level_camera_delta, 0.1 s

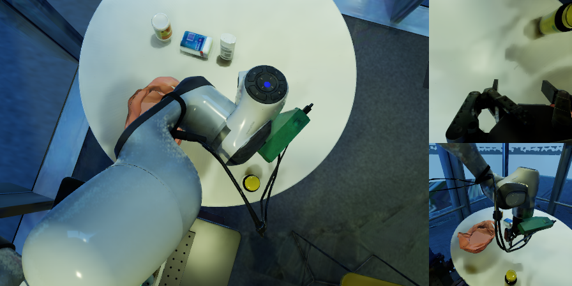R 84 790 154, 0 100 -2, -70 -1 -72, 79. Camera 921, 0 99 14, 100 0 0

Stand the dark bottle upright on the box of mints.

R505495452502516500499
